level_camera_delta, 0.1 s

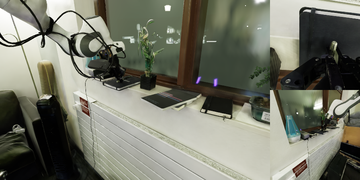R -88 230 788, 25 89 38, -82 -1 57, 9. Camera 264, -1 35 94, 100 2 0

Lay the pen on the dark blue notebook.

R502500499499501499491
